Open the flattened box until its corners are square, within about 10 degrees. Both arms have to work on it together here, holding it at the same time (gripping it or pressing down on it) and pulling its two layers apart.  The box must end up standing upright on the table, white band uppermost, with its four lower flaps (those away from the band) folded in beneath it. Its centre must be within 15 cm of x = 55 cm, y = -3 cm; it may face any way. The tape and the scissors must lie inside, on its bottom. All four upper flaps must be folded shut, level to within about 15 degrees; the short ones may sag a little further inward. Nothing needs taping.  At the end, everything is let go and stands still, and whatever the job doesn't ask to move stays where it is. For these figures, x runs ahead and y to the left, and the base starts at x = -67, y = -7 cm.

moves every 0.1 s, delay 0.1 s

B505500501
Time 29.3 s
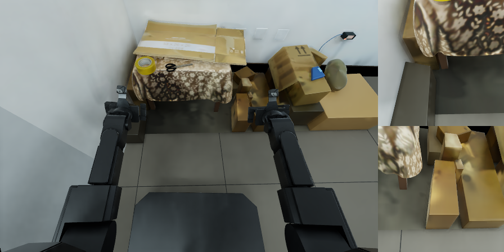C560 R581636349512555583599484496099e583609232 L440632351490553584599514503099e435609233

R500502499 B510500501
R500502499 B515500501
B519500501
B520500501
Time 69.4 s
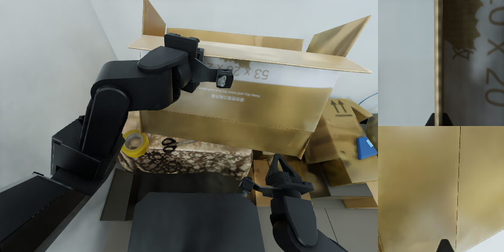C561 R559606284518516597506401515000e612588191 L507562334548525584495596474004e428596278

R509505495
R509506495500499497500
R509505495500499497500 Le498497503
R507504496500499497500 Le498497503
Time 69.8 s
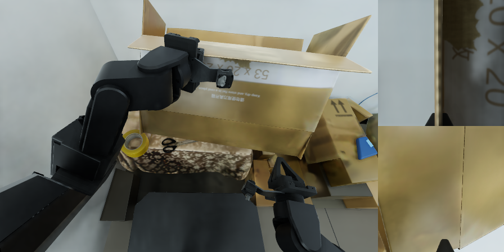C561 R560607283518515597507401514000e613586190 L507562334548525584495596474004e428596278

R505503498500499497500
R504501500 L500504500
R504500500 L499503500
R504500500 L499502500
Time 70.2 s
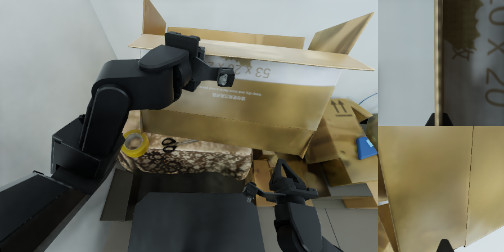C561 R561608282518516597506401515000e614585189 L507561334548525584495597474004e428596278

R504500500
R503501499
R502501499
hold
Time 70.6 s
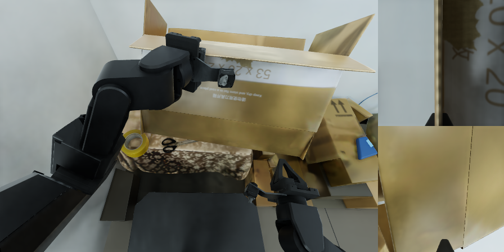C561 R562608282518515597504401515000e615585189 L508562334548525584495596474004e428596278

hold
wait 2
R502506514
R505513527
R507513533
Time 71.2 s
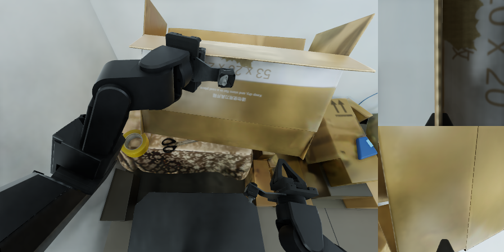C561 R562610284517516597504401515000e615585190 L508562334548525584495596474004e428596279

R506512533
R504515533
R504514532
R505511533
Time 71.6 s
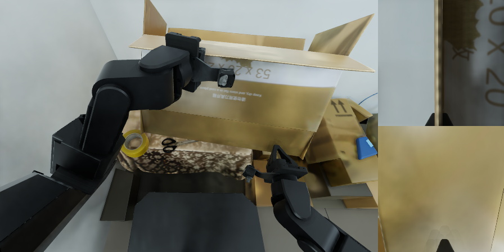C561 R566615298517514598502401514000e614590200 L508562334548525584495596474004e428596279

R505510535
R504505530
R505499531
R504499534
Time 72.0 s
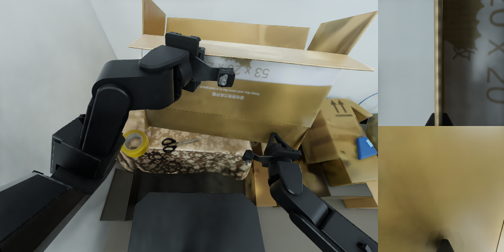C561 R568618308517515597502401515000e613593207 L507562334548525584495596474004e428596279

R504495529
R504493530502502502500
R503497533
R503495530
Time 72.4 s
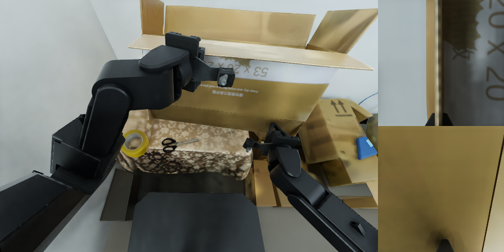C561 R571619318517516597502401516000e613595213 L507562334548525584495596474004e428596279

R503495501502501502500
R501500475
R501503462
R503501462
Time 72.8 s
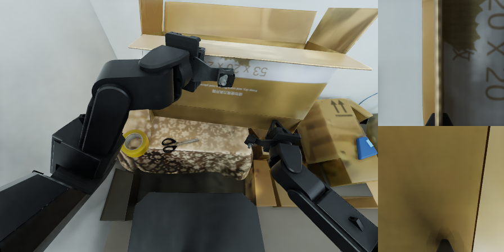C561 R572619317518515597504401515000e613594212 L507562334548525584495596474004e428596279

R504499465
R504499465
R507500465
R510500466
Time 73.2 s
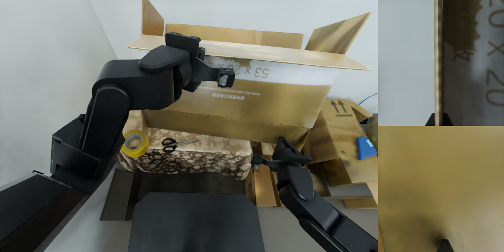C561 R574620302518515597504401515000e617588201 L507562334548525584495596474004e428596279

R511500469
R515500471
R520500472
R524501473
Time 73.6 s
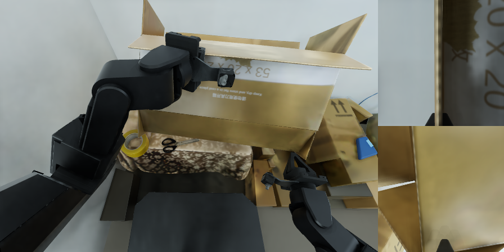C561 R581619288518514597505401513000e621578192 L507562334548525584495596474004e428596279

R529504481
R534506488
R529504495
R526506507e506492503
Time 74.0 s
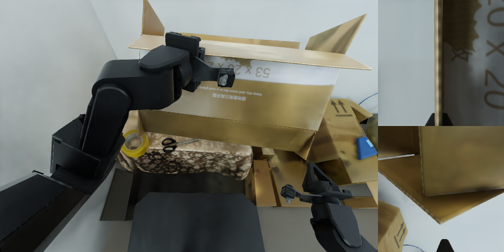C561 R591619282517514597504401514000e626570190 L507562334548525584495596474004e428596279

R526506518e505498509
R527504521
R516503530
R507507535
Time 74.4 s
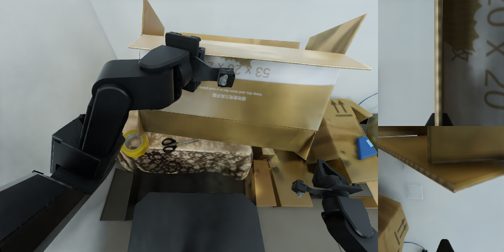C561 R600622287517516597504401516000e628568193 L507562334548525584495596474004e428596279

R502508538
R484509526
R468509515
R464506508500500503500
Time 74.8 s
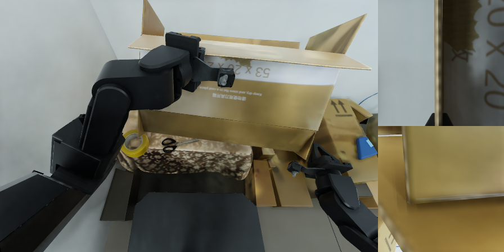C561 R600625300519515597501401516000e627575200 L507562334548525584495596474004e428596279

R463498512501499504500
R465495514501499503500
R464493514502499504500
R470492509503498505500 L502501498
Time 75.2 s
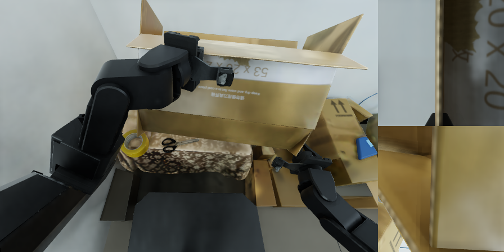C561 R593626303521517596500402518000e623581202 L506561335546525585496597474004e427596279

R470488509503498505500 L504501498
R470487510503498504500 L506501497
R468487511504497505500 L506501497
R469487510504497505500 L506501497
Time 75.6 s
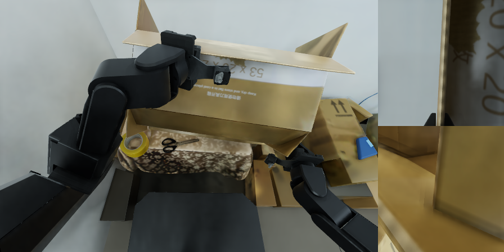C561 R588626306522518596500402518000e621585204 L505561336545525586496597474005e426595278

R471486509504497505500 L506501497
R470484510504496506500 L507501496
R469484509504496506500 L507501496
R468483509505496506500 L508501496
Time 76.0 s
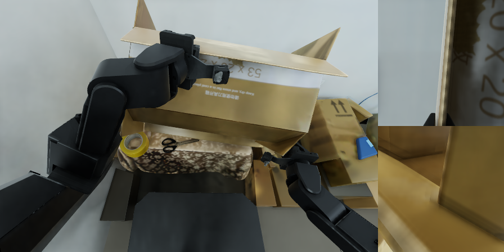C561 R587627307523519595499402520000e620586205 L504561336545525586496597474006e426595278

R467482509505496506500 L509501495
R470483508505496507500 L510501495499503500495
R472482507506496507500 L510501495499503500495
R475485506505496506500 L511500495499504499494
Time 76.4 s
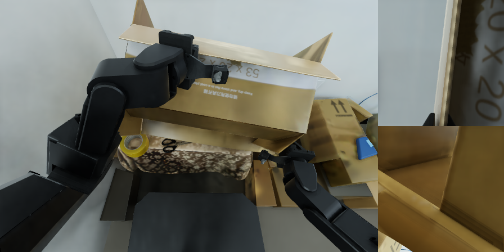C561 R584626308523518596499402519000e619588206 L503562336543525586495597474007e426595278

R476486505504496505500 L511499495499504498494
R477487504504496505500 L511499495499503498494
R477487504504496505500 L510499496499503498494
R477488504504496505500 L511499496500503498494
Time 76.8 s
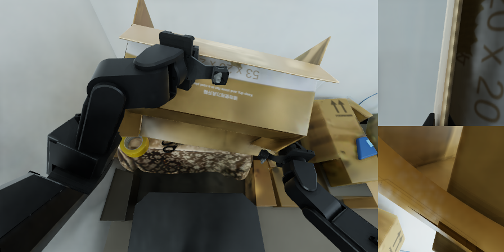C561 R584625308523518596499402518000e618588206 L504562336544526586494596474007e426595278

R477488504503496505500 L510499496500503498494
R477488504503496505500 L510500495499503499494
R477488504504496506500 L510500495499503499494
R478488504504497506500 L510500496500503499494
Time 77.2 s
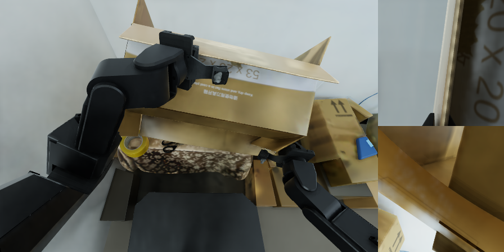C561 R584625308522518596499402518000e618588206 L504562336544526586495596474007e426595278

R478488504503497505500 L511499495500503499494
R478489504503497505500 L510500495499503499494
R478488504504496506500 L510500495499503498494
R478488504504496506500 L511499495500503498494
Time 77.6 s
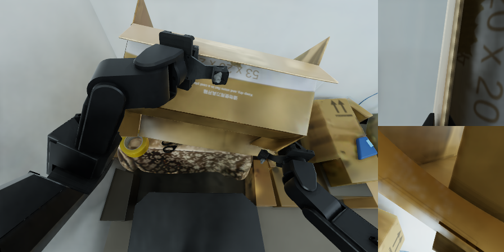C561 R584625308522517596500402518000e618588206 L503562336544526586495596474007e426595278

R479489504503497505500 L511499495500504499494
R479490504503497505500 L511499495500504499494
R478489504503497505500 L510500495499503499494
R478489504504496505500 L510500495499503499494
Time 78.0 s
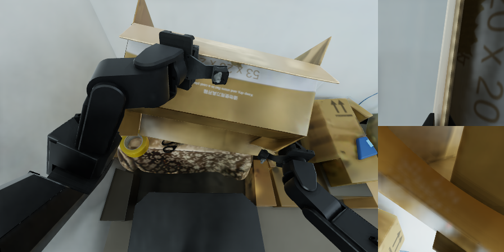C561 R584625308523518596499402518000e618588206 L504562336544526586495596474007e426595278

R478488504504496506500 L510500496500503499494
R479489504503497505500 L511499496500503499494
R478489504503497505500 L510500495499503499494
R478488504504497505500 L510500495499503499494
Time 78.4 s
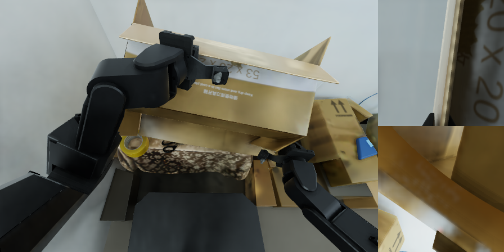C561 R584625308522518596499402518000e618588206 L504562336544526586495596474007e426595278

R478488504504497505500 L510499496500503498494
R478488504504496505500 L510499496500503498494
R478489504503496506500 L510500496500503499494
R478489504503496506500 L510500496
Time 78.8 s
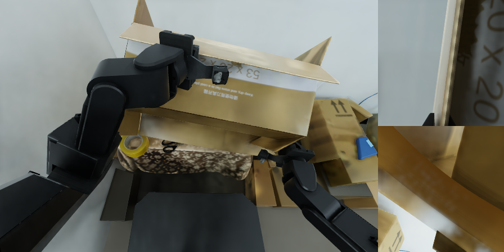C561 R584625308523517596499402518000e618588206 L504562336544525586495596474007e426595278

R479488504503496505500 L510500495499503499494
R479489504503496505500 L510500495499503499494
R479488504504497506500 L510500495499503499494
R479488504504497506500 L510500495500503499494
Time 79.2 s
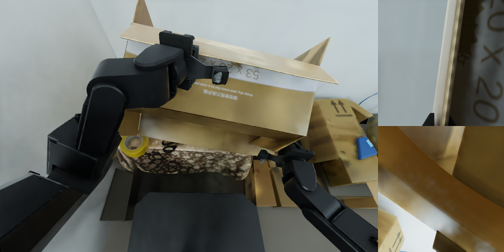C561 R583625308522518596499402518000e618588206 L504562336544526586495596474007e426595278

R479489504503497505500 L511500495500503499494
R479489504503497505500 L510500495499503499494
R479489504503497505500 L510499495499503499494
R479489504503497505500 L510499496500503499494
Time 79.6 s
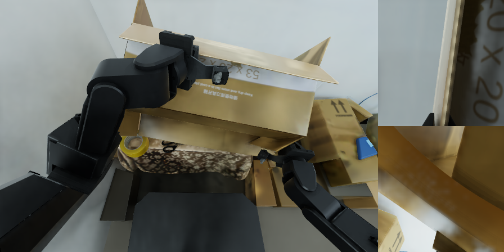C561 R583625308522518596499402518000e618588206 L504562336544526586495596474007e426595278

R479488505504497506500 L511499496500503498494
R479488505504496506500 L510499496500503499494
R479488504503496505500 L510500496500503499494
R479489504503497505500 L510500495499503499494
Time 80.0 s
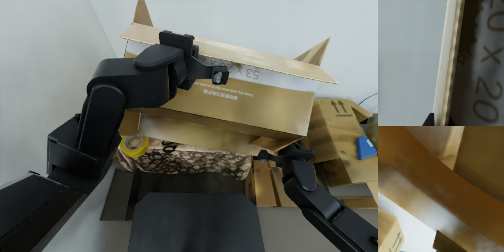C561 R583625308522518596499402518000e618588206 L504562336544526586495596474007e426595278

R479488504504497505500 L510500495499503499494
R479488505504497506500 L510499496500503498494
R480488505504497505500 L510499496500503499494
R479489504503497505500 L510500495499503499494
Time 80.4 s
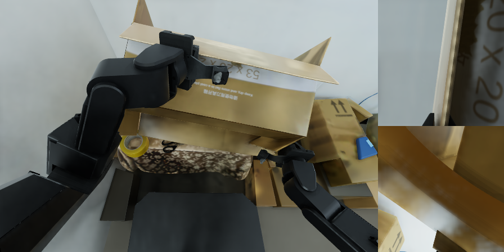C561 R583625308522517596500402518000e618588206 L504562336544525586495596474007e426595278

R479489504503497505500 L510500495499503499494
R479488504503497505500 L510500496500503499494
R479488504504497505500 L510499496500503499494
R479488504504496506500 L510500496
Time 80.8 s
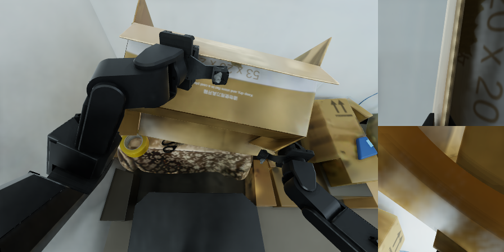C561 R583625308522518596499402518000e618588206 L504562336544526586495596474007e426595278

R479489504504496506500 L510500496
R479489504503497505500 L510500496499503499494
R480489504503497505500 L510500495499503499494
R480489504503497505500 L510500495499503499494
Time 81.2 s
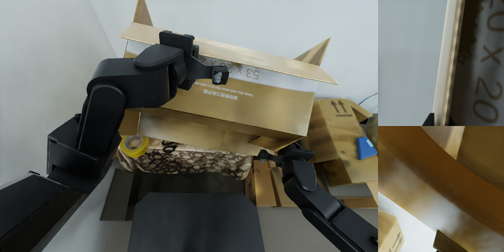C561 R583625308522518596499402518000e618588206 L504562336544526586495596474007e426595278

R480488504503497505500 L510500496500503499494
R480488504504497505500 L510499496500503499494
R479488504504497506500 L510500496
R479489504503497505500 L510500496
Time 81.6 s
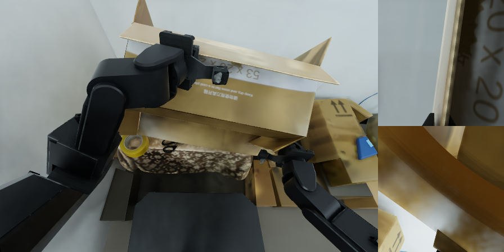C561 R583625308522518596499402518000e618588206 L504562336544526586495596474007e426595278

R480489504503497505500 L510500496499503499494
R479489504504497505500 L509500496499503499494
R479488504504497506500 L510499496499503499494
R479489504503497505500 L510500496500503499494
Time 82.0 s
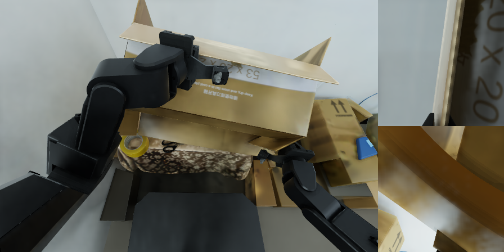C561 R583625308522517596500402518000e618588206 L504562336544526586495596474007e426595278

R480489504503497505500 L510499496500503499494
R479489504503496505500 L510500496
R479488504504496505500 L509500496
R480488504504497505500 L510500496499503499494
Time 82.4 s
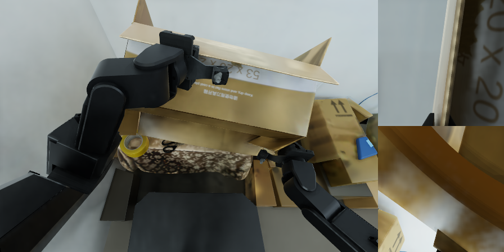C561 R583625308522518596500402518000e618588206 L504562336544526586494596474007e426595278

R480489504503497505500 L510500496499503499494
R480489504503497505500 L510500495499503498494
R480489504503497505500 L510500496499503499494
R488491502503497505500 L510500496500503499494
R495493500503497505500 L510500496500503498494
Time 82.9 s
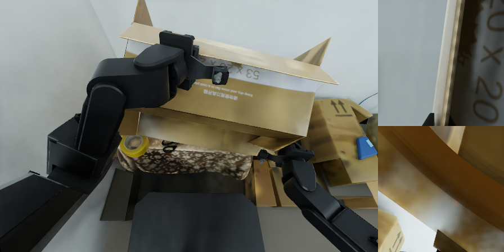C561 R583625308522517596500402518000e618588206 L504562336544526586495596474007e426595278

R502496498503497504500 L509500496
R508500496502498503500 L508500496
R510504494 L506500497
R509506493 L505499498
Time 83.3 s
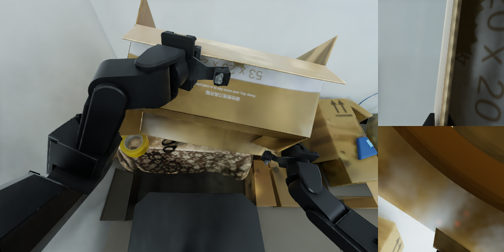C561 R586624307519514597503401514000e620586205 L506562335547525585494596474006e426595278

R507508493 L502498500
R503506496
R505505496
R506504497 L498500501
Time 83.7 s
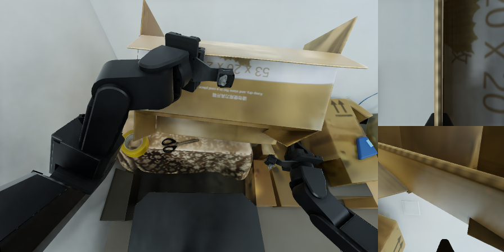C561 R588626305518514597503401514000e621585203 L507562334548525584495596474004e427596279

R507505496 L498501501
R507505496 L498500501
R507505496 L498500501
R506505497 L498500501
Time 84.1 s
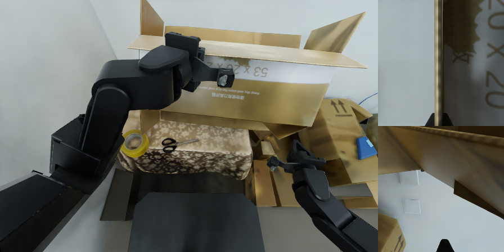C561 R590627304518514597503401514000e621584202 L507562334548525584495596474004e427596279

R504503498
R502502500
hold
hold
